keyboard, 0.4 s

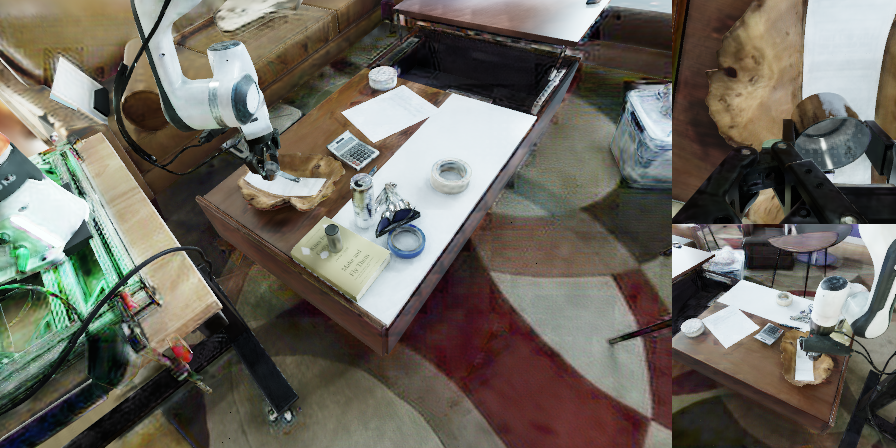R -262 644 707, 0 100 -1, 38 1 93, 53. Camera 746, -9 79 61, 99 12 0

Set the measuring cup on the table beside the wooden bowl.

> a21 r1 w12 q12 x40
